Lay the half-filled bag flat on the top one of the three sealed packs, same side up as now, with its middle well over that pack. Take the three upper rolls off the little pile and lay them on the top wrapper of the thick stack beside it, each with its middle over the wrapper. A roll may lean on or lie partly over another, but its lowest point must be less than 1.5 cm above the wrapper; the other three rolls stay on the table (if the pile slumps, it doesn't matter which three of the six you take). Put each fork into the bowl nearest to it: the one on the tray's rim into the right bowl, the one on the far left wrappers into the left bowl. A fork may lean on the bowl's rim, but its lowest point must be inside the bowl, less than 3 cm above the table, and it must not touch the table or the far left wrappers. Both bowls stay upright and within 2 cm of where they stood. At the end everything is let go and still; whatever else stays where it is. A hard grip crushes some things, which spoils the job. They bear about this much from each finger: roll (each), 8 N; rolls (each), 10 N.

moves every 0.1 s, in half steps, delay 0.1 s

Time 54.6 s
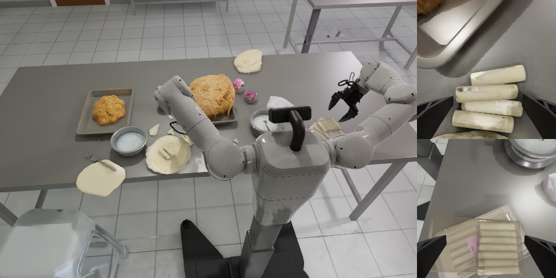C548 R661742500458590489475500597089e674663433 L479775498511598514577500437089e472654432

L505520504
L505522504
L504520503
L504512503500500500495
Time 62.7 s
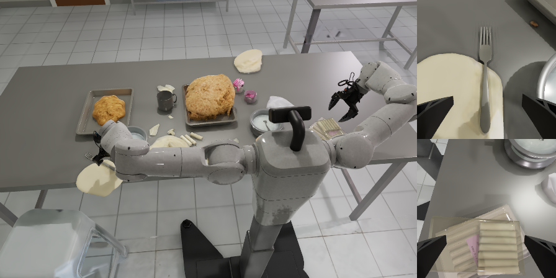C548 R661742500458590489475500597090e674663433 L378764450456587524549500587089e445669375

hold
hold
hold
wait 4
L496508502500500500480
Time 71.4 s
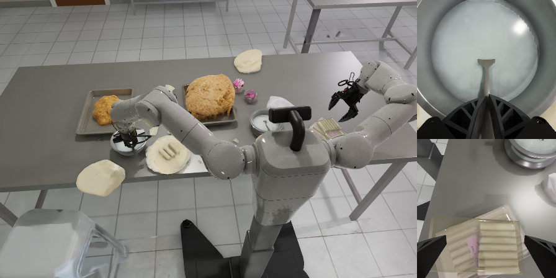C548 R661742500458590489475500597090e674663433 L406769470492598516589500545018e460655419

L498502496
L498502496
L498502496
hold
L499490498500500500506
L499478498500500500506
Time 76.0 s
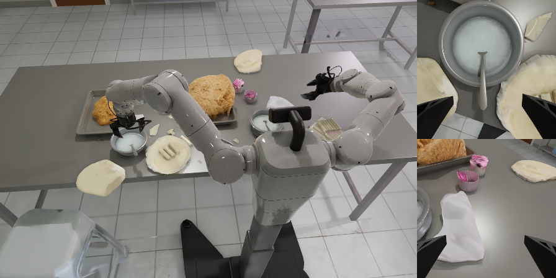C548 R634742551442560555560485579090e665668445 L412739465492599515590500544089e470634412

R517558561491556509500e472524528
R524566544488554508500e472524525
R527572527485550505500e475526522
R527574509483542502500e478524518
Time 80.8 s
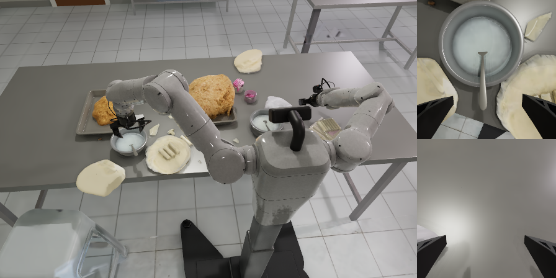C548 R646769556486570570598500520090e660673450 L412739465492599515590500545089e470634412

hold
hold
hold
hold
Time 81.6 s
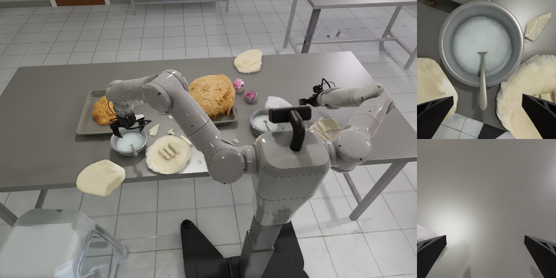C548 R646769556486570570598500520090e660673450 L412739465492599515590500545089e470634412

hold
hold
hold
hold
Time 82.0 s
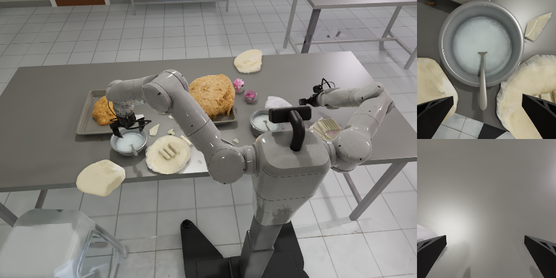C548 R646769556486570570598500520090e660673450 L412739465492599515590500545089e470634412

done
